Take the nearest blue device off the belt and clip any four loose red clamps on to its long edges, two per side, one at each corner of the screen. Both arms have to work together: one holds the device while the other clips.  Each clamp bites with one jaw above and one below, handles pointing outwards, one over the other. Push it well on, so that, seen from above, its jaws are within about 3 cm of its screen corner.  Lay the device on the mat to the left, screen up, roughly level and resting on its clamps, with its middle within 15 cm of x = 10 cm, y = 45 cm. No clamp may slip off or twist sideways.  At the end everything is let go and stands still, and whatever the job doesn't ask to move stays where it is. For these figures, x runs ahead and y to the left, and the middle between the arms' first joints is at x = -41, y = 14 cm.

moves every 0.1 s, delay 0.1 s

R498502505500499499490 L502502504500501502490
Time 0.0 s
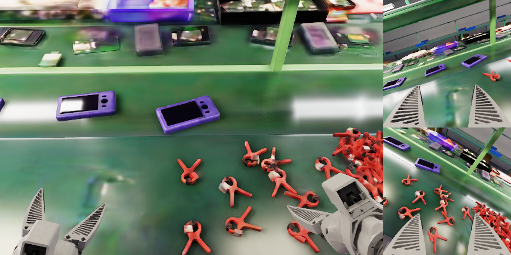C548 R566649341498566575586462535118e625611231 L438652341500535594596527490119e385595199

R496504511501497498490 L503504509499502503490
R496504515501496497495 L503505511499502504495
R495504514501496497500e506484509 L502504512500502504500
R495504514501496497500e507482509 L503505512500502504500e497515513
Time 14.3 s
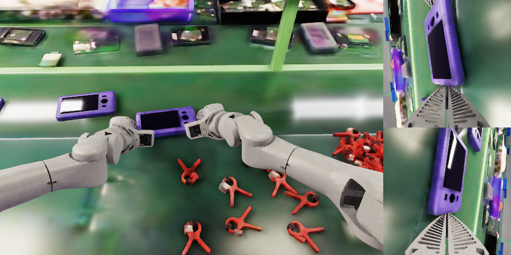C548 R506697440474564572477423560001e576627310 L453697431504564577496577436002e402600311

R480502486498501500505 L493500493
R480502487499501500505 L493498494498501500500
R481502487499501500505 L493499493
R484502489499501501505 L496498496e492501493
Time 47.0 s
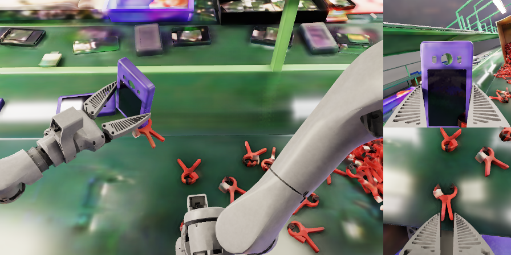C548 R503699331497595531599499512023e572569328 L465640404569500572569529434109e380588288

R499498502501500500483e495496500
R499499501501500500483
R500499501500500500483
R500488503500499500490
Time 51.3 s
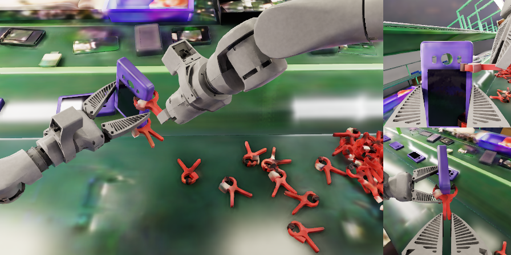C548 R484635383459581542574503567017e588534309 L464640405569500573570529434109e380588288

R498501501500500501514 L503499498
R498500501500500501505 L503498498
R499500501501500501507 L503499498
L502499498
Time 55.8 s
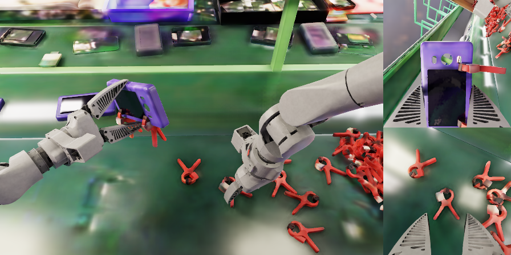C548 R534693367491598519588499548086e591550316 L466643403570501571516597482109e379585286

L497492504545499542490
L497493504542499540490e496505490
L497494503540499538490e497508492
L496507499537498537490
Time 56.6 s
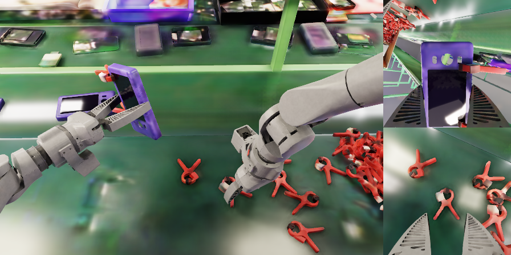C548 R534693367491598519588499548086e591550316 L465641405571501570432526568109e378588284

L497497502539499536490
L498497501523499521490
L498495501509499507490e499503496
L500495500e499503496
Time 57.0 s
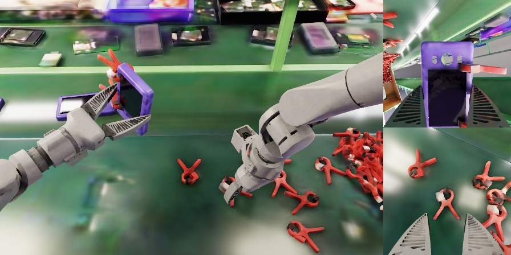C548 R534693367491598519588499548086e591550316 L464640406570501571432471567109e379590285

L500503497
L501502498
hold
hold
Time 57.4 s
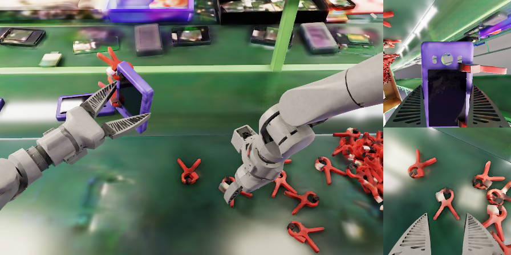C548 R534693367491598519588499548086e591550316 L463640406570501571432470567109e379590285

hold
L501499499
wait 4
R500506499
R499512499
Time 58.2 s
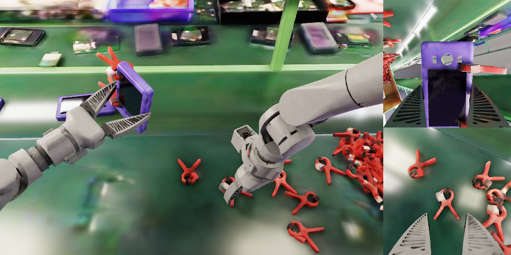C548 R534693367491598519588499548086e591551316 L464640406570500571432470567109e379590285

R500515499
R501511500
R502510500
R502510501
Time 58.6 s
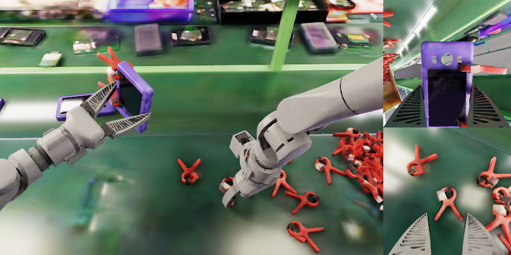C548 R533697366490598519588500548086e591554317 L464640406570500571432470567109e379590285

R503507501501499500484
R503503501501499500484e504505499
R502502500500500500492
R501501499
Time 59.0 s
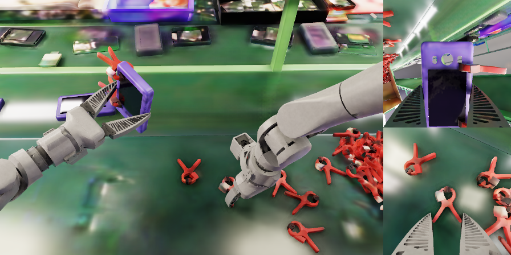C548 R533699367490598520588499548069e591555318 L464640406570500571432470567109e379590285

R501501498
hold
R501499499500500500493
R501499499500500500493
R501498499500500500487
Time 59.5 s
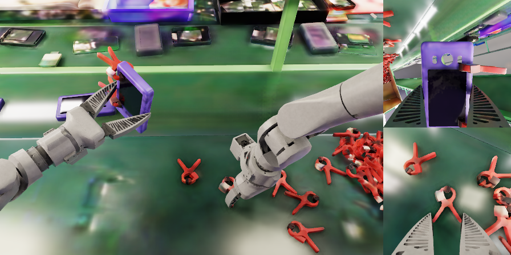C548 R534700367490598520588499548066e592556318 L464640406570500571432470567109e379590285

R501497500500500500489
R501497500500500499482
R500497501500500500487
R500497502500500500460
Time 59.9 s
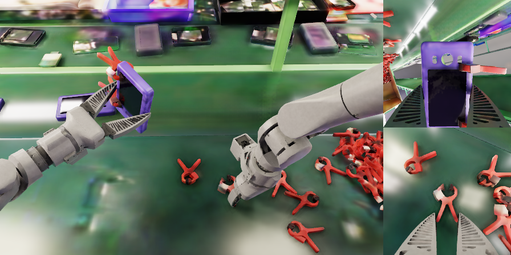C548 R534699366490598519588499548048e592555318 L464640406570500571432470567109e379590285

R500497502500500500460
R500497503501500500471
R499497503501500500484
R499498502500500500484
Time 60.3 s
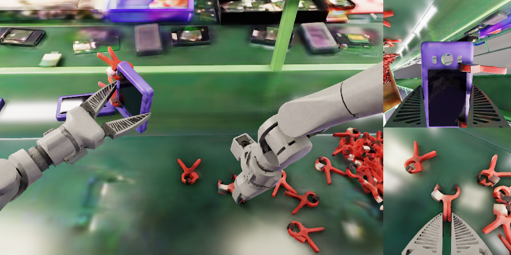C548 R534699366491598519587499548017e592555317 L464640406570500571432470567109e379590285

R500499502500500500484
R497488502501499500490
R493477502
R478471507504496502490
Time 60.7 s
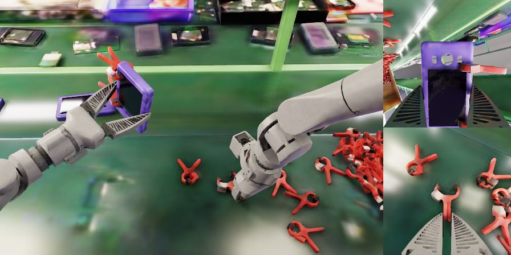C548 R532695367490598519587499549017e591553317 L464640406570500571432470567109e379590285

R467471512507493504490e498490497
R460471514508492504490
R460471515508493504490
R459472515508492504490
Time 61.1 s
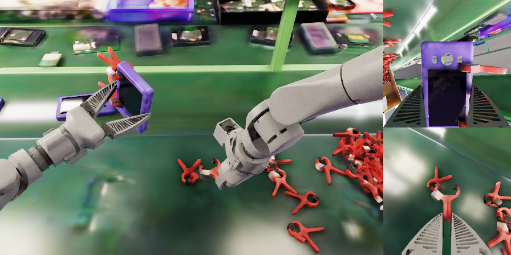C548 R519684371483595526583499556017e590549316 L464640406570500571432470567109e379590285

R459472515508492504490
R458472514508492504490
R457472514508492504490
R458473513507492504490
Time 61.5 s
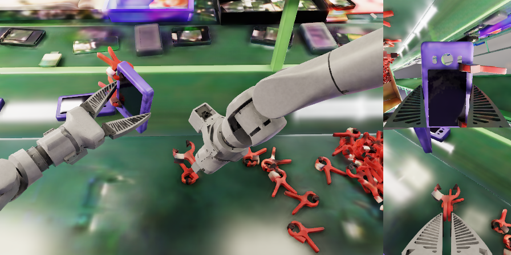C548 R500672377473590535575497566017e585545317 L464640406570500571432470567109e379590285

R459473513507492504490
R469477514505495503490
R478481514503498501490
R490490509
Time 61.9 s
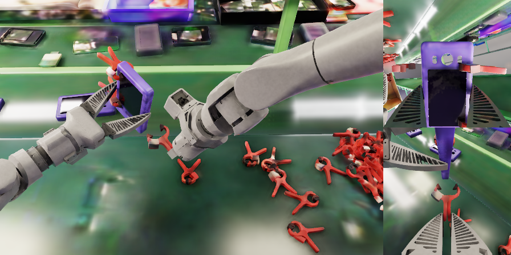C548 R487662382467586539571495571017e581543318 L464640406570500571432470567109e379590285

R497498502
hold
hold
R496501502499499501490
R492501504
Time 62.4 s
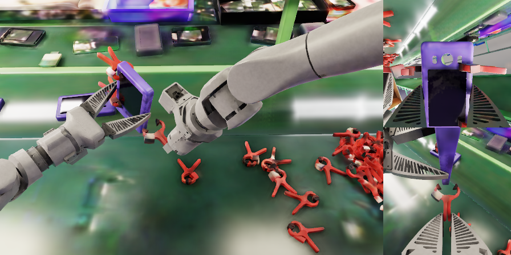C548 R486661383467586539570495571017e579543318 L464640406570500571432470567109e379590285

R490500506
R490500506
R490499507
R490499507
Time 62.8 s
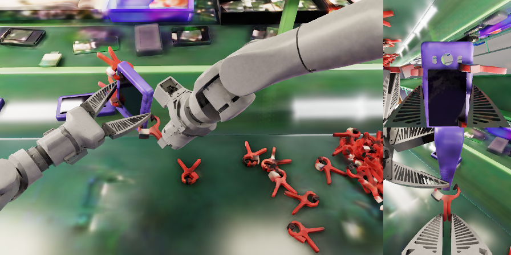C548 R482660386466586539570495571017e576544319 L464640406570500571432470567109e379590285

R491500507
R492500506
R493501504
R494501503
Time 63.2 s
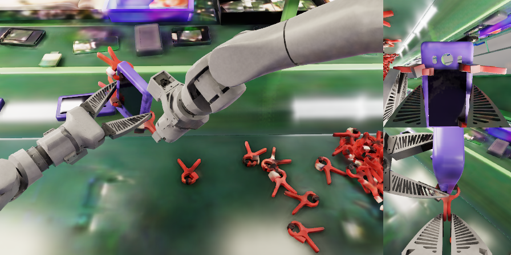C548 R479659389466586539570495571017e573544321 L463640406570500572432470567109e379590285

R495501502500500500509
R496500501 L501500498
R496500500500500501514 L502500498
R497500500500500501505 L502500498
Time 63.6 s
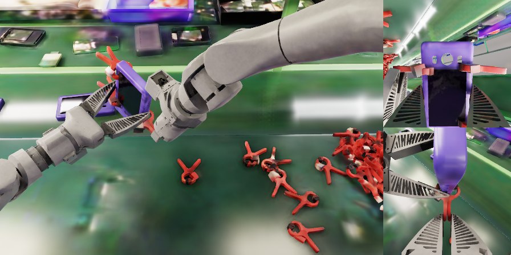C548 R479659390467586539570495571023e572545321 L463640406569500572431470566109e379590285

R497500500500500501507 L502500498
R498500500 L502500498
R499500500500500501509 L502500498
R499500500500500501506 L502500499
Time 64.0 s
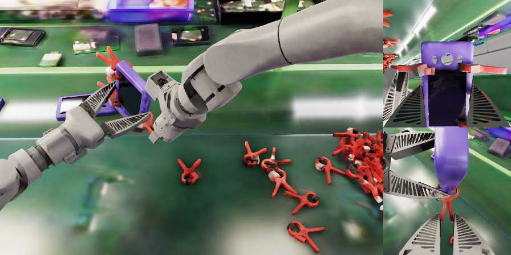C548 R478659389466586538570495571033e572545321 L463640406570500572431470566109e379590285

R499500500500500500518
R500501499500500500515
R508494492500500500531
R517488484500500499524
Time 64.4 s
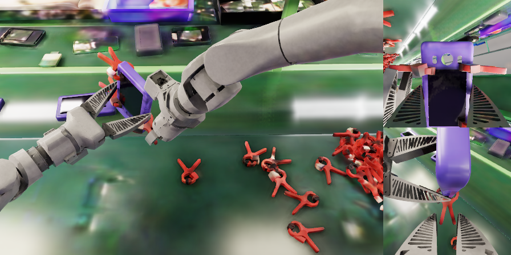C548 R478659388465586538570497572059e574543320 L464640405570500571432470567109e379590285

R525479481500500499529
R529475478500500500518
R521483487501501500510
R510492497
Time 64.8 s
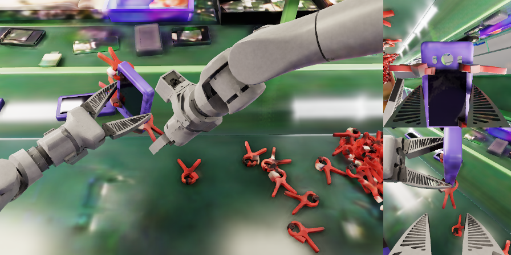C548 R486651380465586538570497572086e581538315 L464640405570500571432470567109e379590285

R504499501
R504500501
R504500501
R503500501
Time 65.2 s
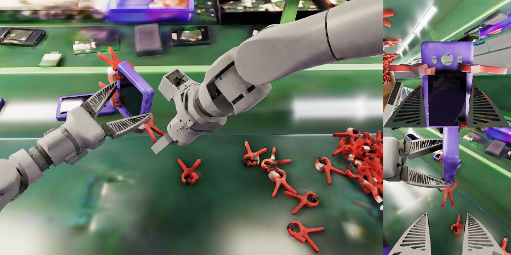C548 R486651380465585539570496572086e582537314 L464640405570500571432470567109e379590285

R502501500
hold
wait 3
R503500500500499499500e500500500
R510502500e505501498
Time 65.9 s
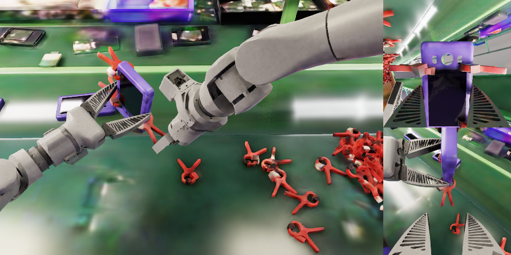C548 R487651381466586539570496571086e583537314 L464640406570500571432470567109e379590285

R519504500500497498500e512502496
R529506499499495497500e519504493
R539509497499495497500e524506491
R548513494498494496500e530508487
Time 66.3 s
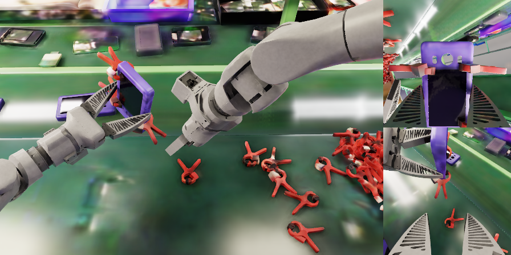C548 R499654381468587537565493575086e589539311 L464640406570500571432470567109e379590285

R553516490497494495500e532511485
R560520486497494494500e534514482
R565524480496494494500e536517479
R566526475495494494500e536519476
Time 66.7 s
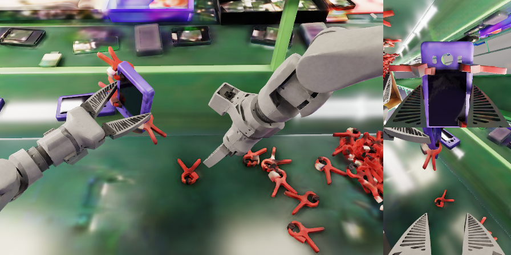C548 R520661377472591532558490581086e600543306 L464640406570500571432470567109e379590285

R567527471494495494500e535522474
R566529466493495494500e532524473
R563530463493496494500e530526472
R558530461493497494500e526527472
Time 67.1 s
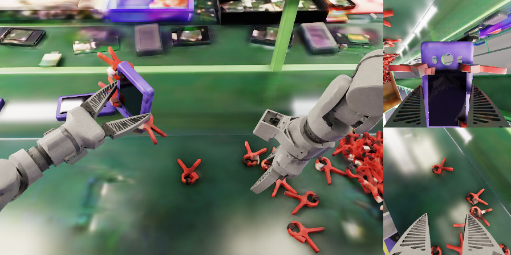C548 R551675363480596521549491587086e615553294 L464640406570500571432470567109e379590285

R552529460493498494500e522527472
R546527461493498495500e519527473
R539525463493498496500e516526474
R531521467494499497500e512524477
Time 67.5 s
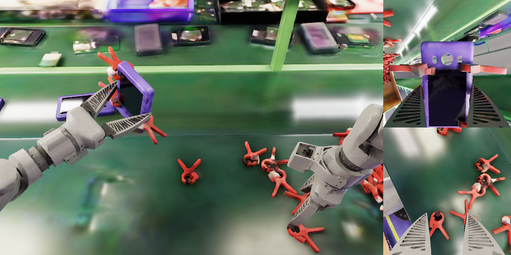C548 R569685350488598512545495589086e623562285 L464640406570500571432470567109e379590285

R525518471495500497500e509521479
R519514476496500498500e507518483
R513511482497500499500e504513487
R506506490e502508492
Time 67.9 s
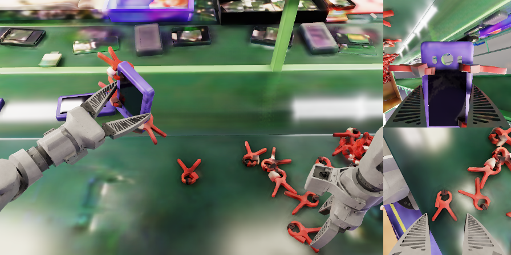C548 R580693339492600505544499590086e626569277 L464640406570500571432470567109e379590285

R502502496e501503497
hold
hold
hold
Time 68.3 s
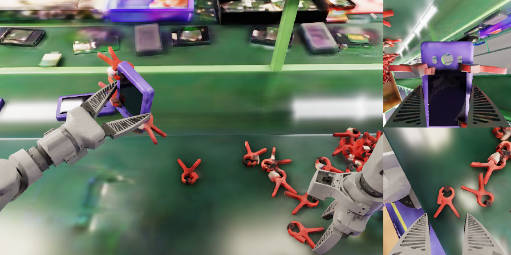C548 R581693338492600505545499590086e627571276 L464640406570500571432470567109e379590285

hold
R500506500
R500512500
R499516501
R499512499
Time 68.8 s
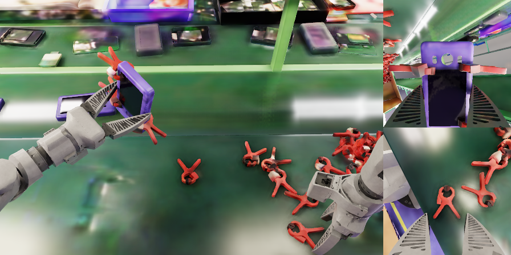C548 R581696338492600505544499590086e627571276 L464640406570500571432470567109e379590285

R499511498
R499510500
R499507500500500500485
R499504500500500500485
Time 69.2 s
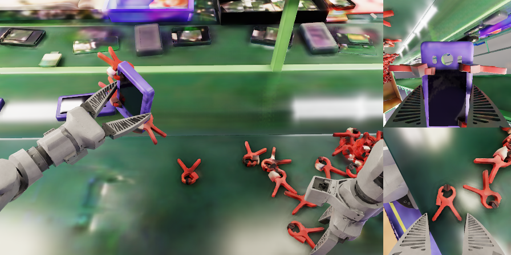C548 R581699338492600505544499590083e626572278 L464640406570500571432470567109e379590285

R499501501500500500492
hold
hold
hold
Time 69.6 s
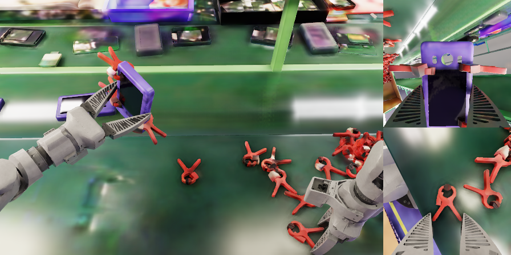C548 R581700338492600505544499590070e626573278 L464640406570500571432470567109e379590285

R499500501500500500493
R500499501500500500493
R500498500500500500486
R500498500500500500490e501505498
R500497500500500500483e501505497
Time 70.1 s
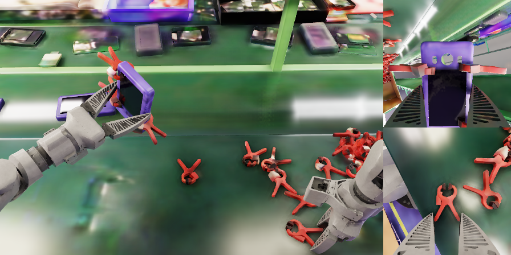C548 R580699338492600505544499590056e626573278 L464640406570500571432470567109e379590285

R501498498499500500488
R501499497499500500460
R501499500500500499460
R502499501500500499471
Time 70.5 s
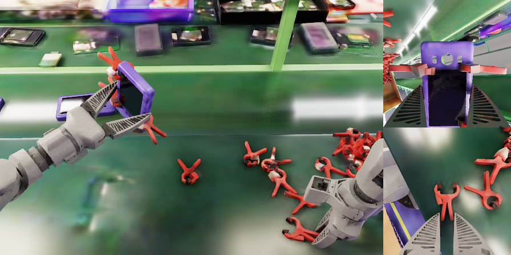C548 R580699338492600505544499590023e626574278 L464640406570500571432470567109e379590285

R501500500500500499484
R501500498500500500484
R501500499500500500484
R498489501
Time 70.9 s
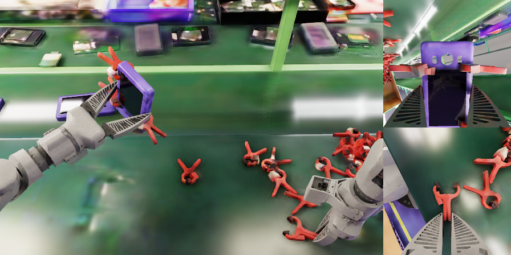C548 R580699338492600505544499590017e626573278 L464640406570500571432470567109e379590285

R495477503
R481471510502502502490
R469471517503503503490
R466475517503503502490
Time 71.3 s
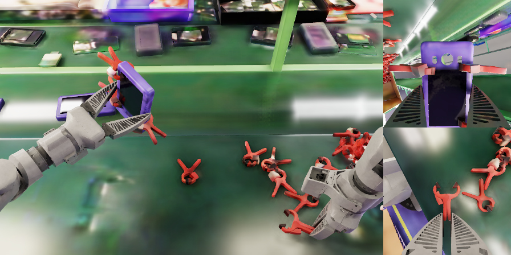C548 R575690340490599506546499589017e626571279 L464640406570500571432470567109e379590285

R466479513502503502490
R466479512502503502490
R465478514502504502490e487479524
R466477515502504502490e485477524
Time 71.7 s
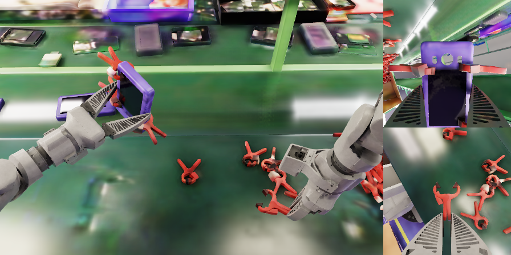C548 R558680346486599510552499585017e622566288 L464640406570500571432470567109e379590285

R465473522504503502490
R464473522504503503490
R463475520503503503490
R463476519503503502490
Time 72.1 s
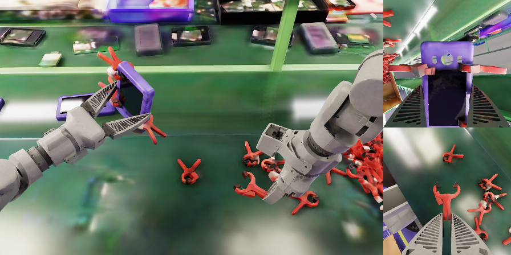C548 R544670352482597514556498583017e616559296 L464640406570500571432470567109e379590285

R463475519503503502490
R463475519503504503490
R464475520504504503490
R463474521504503503490
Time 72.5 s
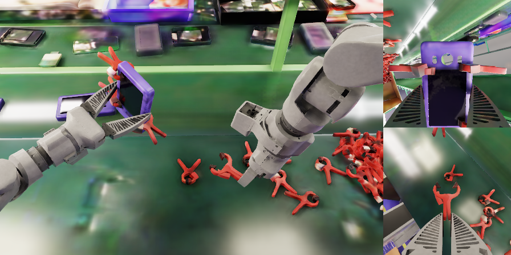C548 R527659359479596518561499579017e607551304 L464640406570500571432470567109e379590285

R462472521504503503490
R462472521504504503490
R463472521504504502490
R463472521504504502490
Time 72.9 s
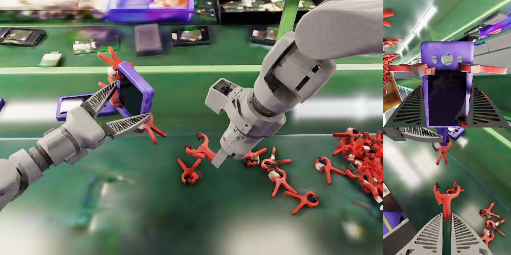C548 R514650364476595522565499576017e600545308 L464640406570500571432470567109e379590285

R462472521504504503490
R473480517503502502490
R484488512502501501490
R490492507
